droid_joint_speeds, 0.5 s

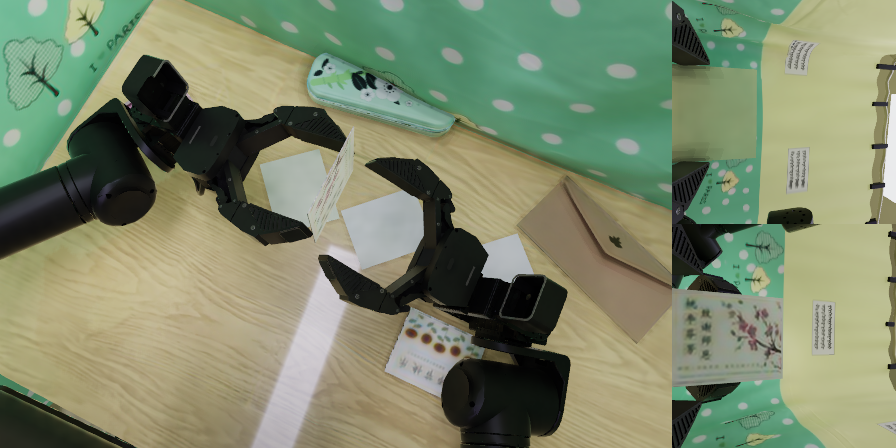R joints 8 -17 13 -98 -40 -16 76, 337 -8 221, 6 91 41, 100 -7 0, 107. L joints -17 39 -44 -95 57 -22 -63, 337 -5 254, -7 -92 37, -100 7 0, 88. Camera 184 -72 765, 23 9 -97, 38 -93 0

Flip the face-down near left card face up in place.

[-0.05, -0.07, 0.12, 0.03, -0.04, -0.08, -0.08, 0.27, 0.03, -0.02, 0.07, -0.02, -0.02, 0.06, -0.02, 0.29]
